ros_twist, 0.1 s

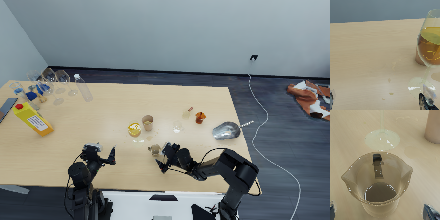R 256 20 44, 48 76 -44, 85 -53 0, 86. L 237 295 158, 96 -16 -22, -16 -99 1, 86. Camera -86 -2 872, 62 1 -78, 3 -100 1

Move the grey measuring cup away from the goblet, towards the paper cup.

right_twist: {linear: {x: 0.045, y: 0.067, z: -0.036}, angular: {x: 0.00, y: 0.00, z: 0.00}}
right_gripper: {position: 0.087}
left_twist: {linear: {x: 0.000, y: 0.000, z: 0.000}, angular: {x: 0.00, y: 0.00, z: 0.00}}
left_gripper: {position: 0.087}
